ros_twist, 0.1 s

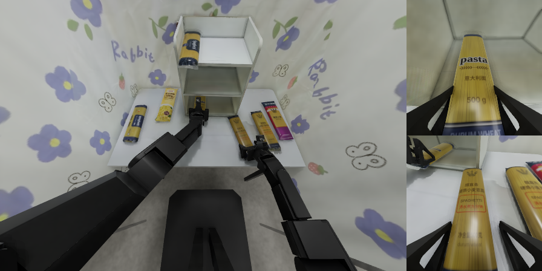R 487 -226 20, 83 20 -52, 23 -97 0, 89. L 718 43 34, 88 -5 -48, -6 -100 0, 69. Base. Camera 218 26 587, 50 -1 -87, -1 -100 1

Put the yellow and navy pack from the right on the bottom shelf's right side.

right_twist: {linear: {x: 0.004, y: 0.006, z: 0.000}, angular: {x: 0.00, y: 0.00, z: 0.00}}
right_gripper: {position: 0.090}
left_twist: {linear: {x: 0.001, y: 0.009, z: -0.009}, angular: {x: 0.01, y: 0.02, z: 0.03}}
left_gripper: {position: 0.030}
cmd_vel: {linear: {x: 0.000, y: 0.000}, angular: {z: 0.00}}
